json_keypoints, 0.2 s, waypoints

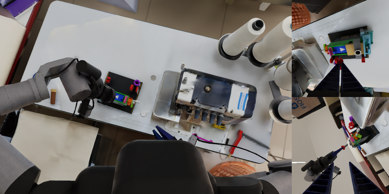R 196 -42 185, 80 58 -12, -34 28 -90, 37. L 339 141 177, -1 -23 -97, 55 81 -20, 5. Camera 145 -1 1159, 18 0 -98, 0 -100 0
{"right": {"points": [99.9, -112.4, 199.8, 205.9, -50.3, 210.6, 186.4, -34.3, 159.6]}, "left": {"points": [340.5, 168.5, 293.9, 346.3, 151.1, 174.6, 332.4, 130.4, 179.7]}}

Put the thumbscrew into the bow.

{"right": {"points": [99.9, -112.4, 199.9, 206.1, -50.4, 211.0, 186.2, -34.2, 159.3]}, "left": {"points": [345.9, 169.9, 295.2, 350.2, 157.0, 175.5, 339.8, 140.2, 178.6]}}
